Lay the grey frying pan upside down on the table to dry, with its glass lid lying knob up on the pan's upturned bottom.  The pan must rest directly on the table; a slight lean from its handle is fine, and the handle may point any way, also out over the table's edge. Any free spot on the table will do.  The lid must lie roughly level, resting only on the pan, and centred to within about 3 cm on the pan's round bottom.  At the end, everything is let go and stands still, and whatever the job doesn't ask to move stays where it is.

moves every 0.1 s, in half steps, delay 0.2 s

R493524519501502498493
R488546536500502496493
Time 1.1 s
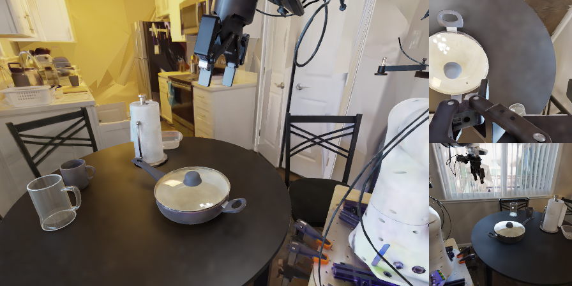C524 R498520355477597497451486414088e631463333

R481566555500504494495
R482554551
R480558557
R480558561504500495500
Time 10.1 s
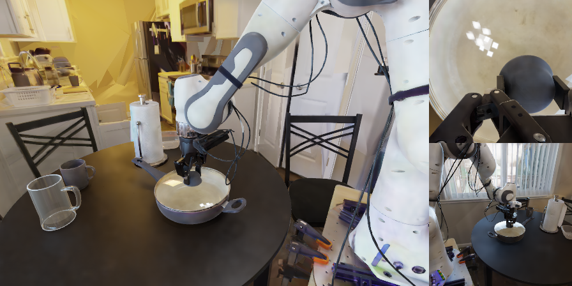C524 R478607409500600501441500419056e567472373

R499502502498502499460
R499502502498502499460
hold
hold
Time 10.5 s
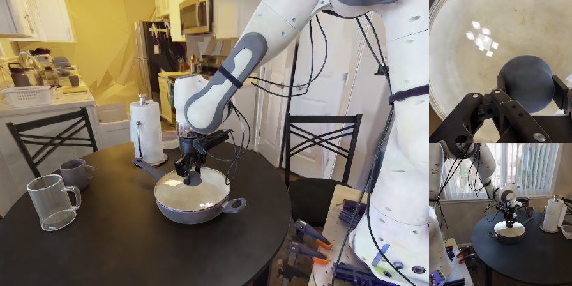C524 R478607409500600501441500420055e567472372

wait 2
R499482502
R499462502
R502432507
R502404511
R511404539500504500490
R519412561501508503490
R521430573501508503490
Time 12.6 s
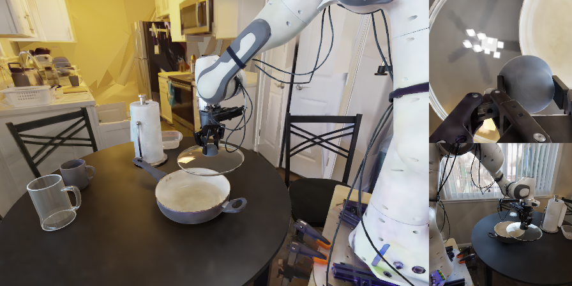C524 R494596443503600501423502436055e574470378

R499482575498504506490
R500482577498504506490
R504480588499506504490
R498480572
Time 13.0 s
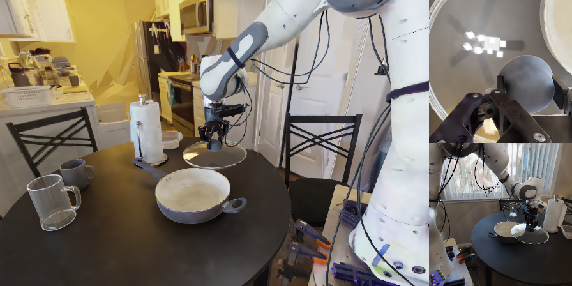C524 R498596453502600500419502442055e573472382

R500480577500504504490
R499482579500504504490
R504482589500506504490
R498482572
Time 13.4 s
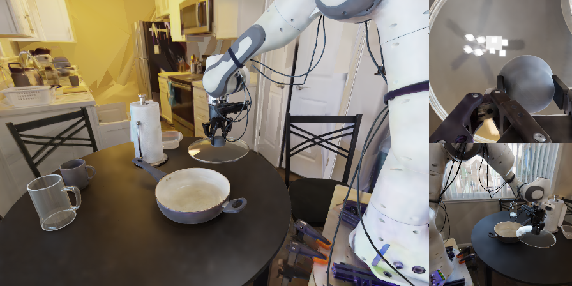C524 R503596464503600500415502447055e573474386

R498502572499502504490
R495522569499502504490
R496538571499502504490
R491558557
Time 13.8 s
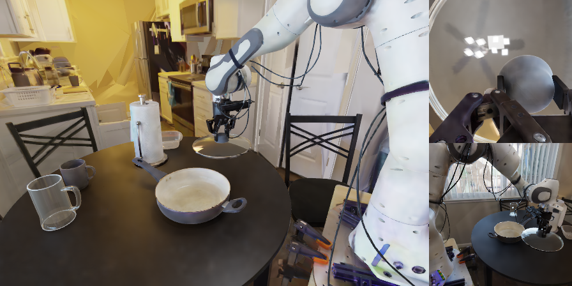C524 R507597474503600500412503453055e572477390

R483570543500496506490
R476574529502494507490
R472554523503494508490
R470544521503492508490
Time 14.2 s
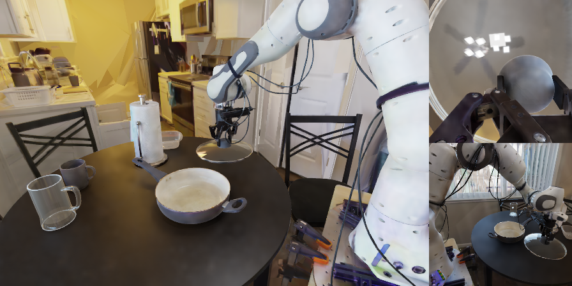C524 R510607480504600498410503456055e569483396

R469532520503492508490
R469524518503492508490
R471518519503492508490
R472514517503492508490
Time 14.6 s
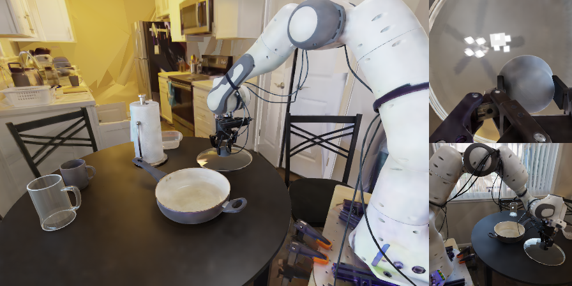C524 R510618480504600498410503456055e567488400

R472508517503492508490
R472506517503492508490
R472504517503492508490
R473504515503492508490
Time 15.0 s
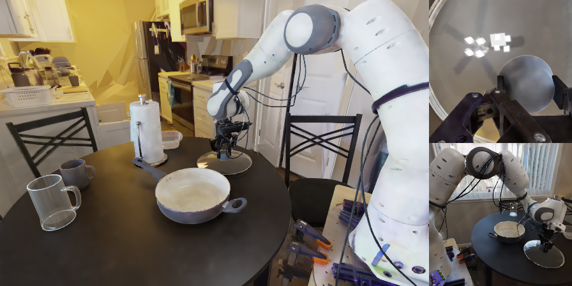C524 R509622480504600498410503456055e565491401

R473508513503492508490
R474506511504492506490
R476502512502492505490
R477502510502492505490
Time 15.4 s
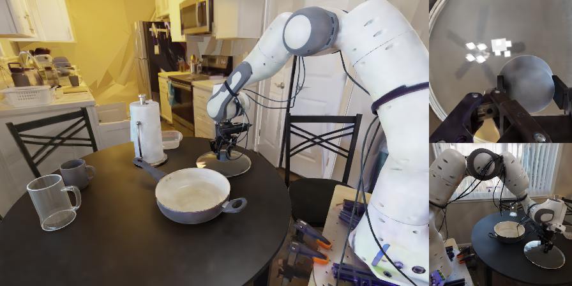C524 R509624481503600499410502456055e565492402

R477502510502492505490
R477502510502492505490
R477502510502492505490
R479502509502494505490
R484500507501496503490
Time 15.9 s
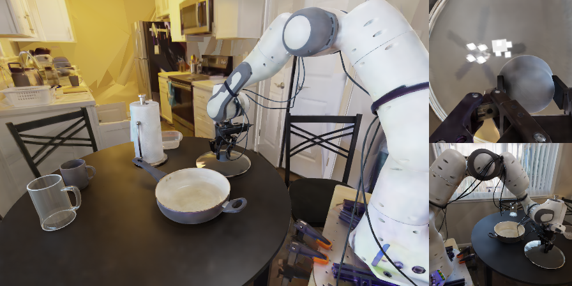C524 R508624481503600499411502455055e565492402

R490500505
R493500502
hold
hold
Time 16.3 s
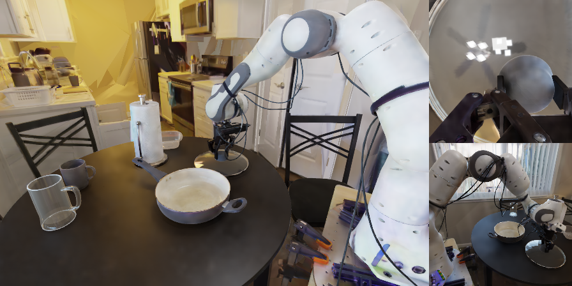C524 R506624482501600500412501453055e564493402

hold
hold
R501500496499500502520
R501500496499500502520
R501500496499500502520
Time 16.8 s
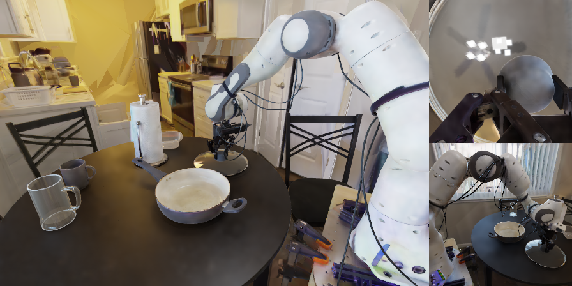C524 R506624483501600500412501453055e564493402

R505500498500500500512
R508502497
R509502499
R509502499
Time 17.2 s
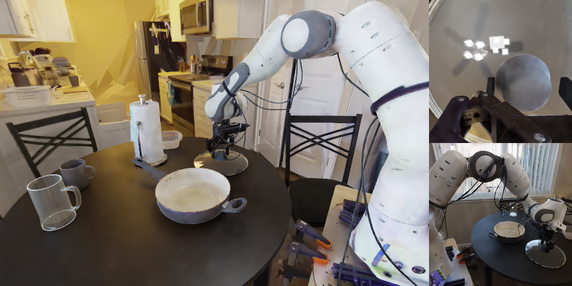C524 R505624482500600500412500453075e564493402

R508502497
R508502497
R506502496
R505500498
R503498497
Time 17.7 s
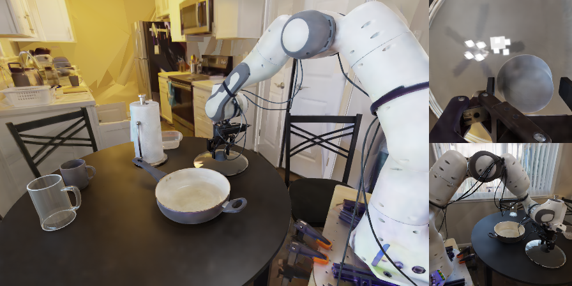C524 R505624483500600500412500453075e564493402

R503452499
R503406499
R491368494
R487348484501496498500
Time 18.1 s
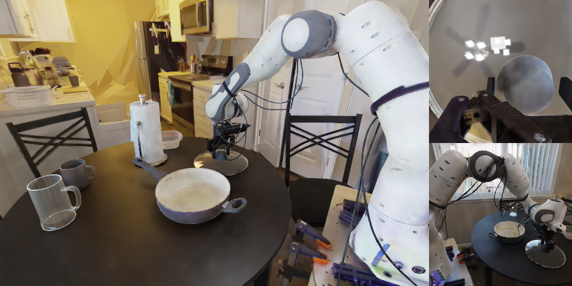C524 R505623483500600500412500453075e565492402

R464376471503492499500
R443416460504488501500
R431454451506486502500
R423488450506486500500
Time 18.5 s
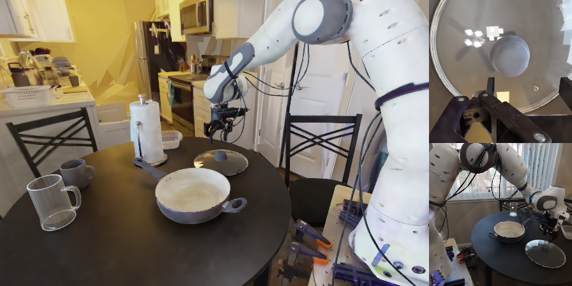C524 R501603483497600503413498451075e568485397

R421502456508486501500
R416506463509488504500
R442506479507494503500
R438510482507494503500
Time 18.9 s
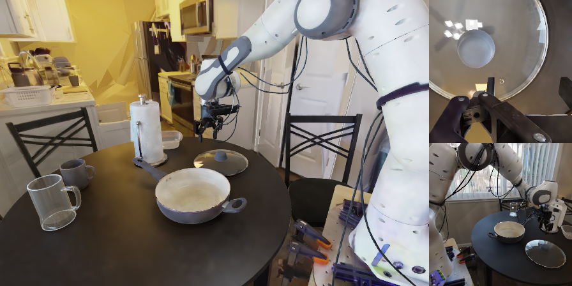C524 R488599475493600505417497444075e566483393

R433512485509494504500
R418512479511492504500
R433512485510494502500
R427512484509494504500
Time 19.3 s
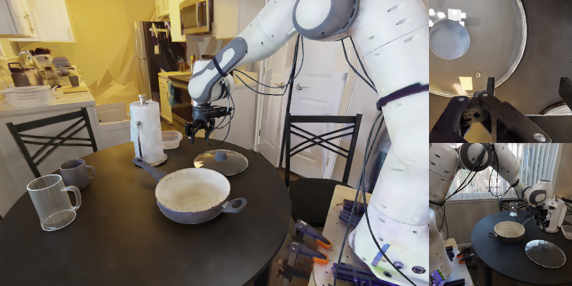C524 R479599471490599507421496439075e564483391

R419510488509494504500
R407510485510492506500
R424510492507496503500
R420512490509496504500
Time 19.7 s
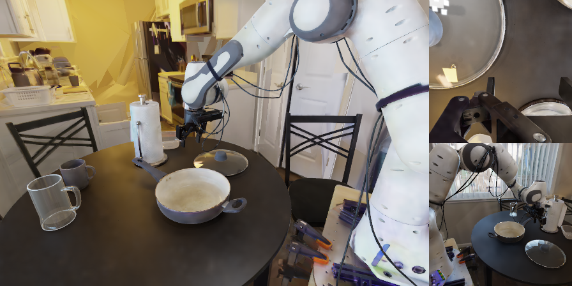C524 R469600466486598511426497433075e561485390

R414512490509494504500
R403512485510492506500
R421512493509496506500
R417514491509496506500
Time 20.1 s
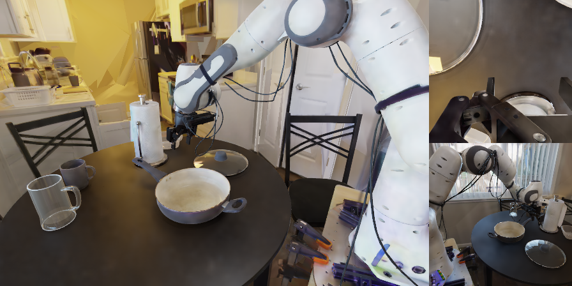C524 R459600462482598513430497429075e557487389

R414514490509494506500
R401512485510492506500
R420512490509496504500
R414514488509496504500
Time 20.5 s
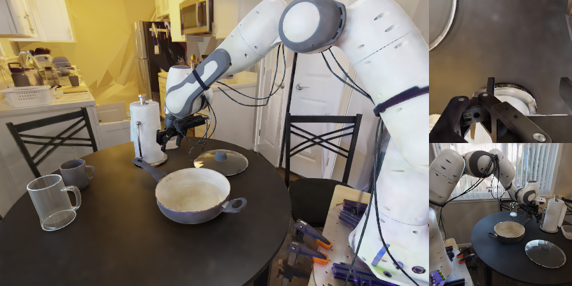C524 R449600458478596515434497425075e553490388

R410514488509494506500
R404512486510494506500
R419512492509496506500
R426514492509496506500
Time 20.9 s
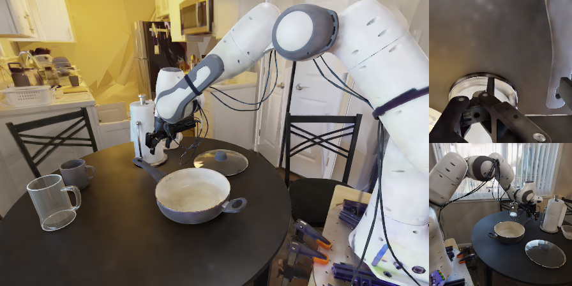C524 R438601453474595517439498421075e549495387

R432514497507498505500
R439512497507498503500
R442512499507498503500
R449510499506500502500
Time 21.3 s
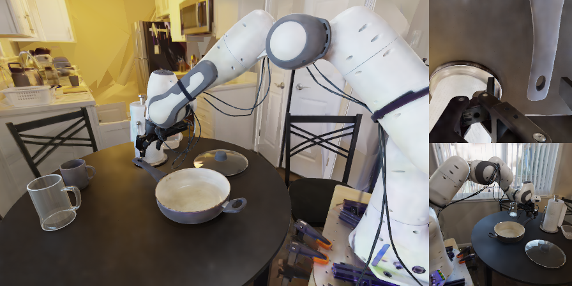C524 R430601450471594519442498418075e546499386

R455510500
R459510501506502502500
R463510501
R463510501506500502500
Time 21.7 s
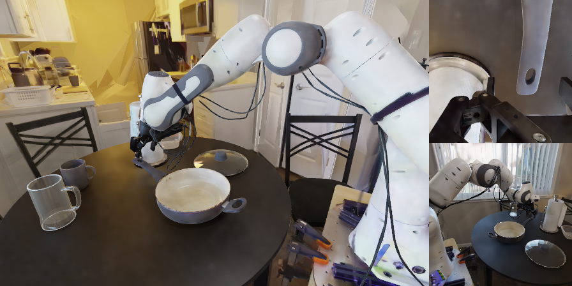C524 R425602449469593519444499417075e544502386

R463510501
R469510503
R475510503
R479510505
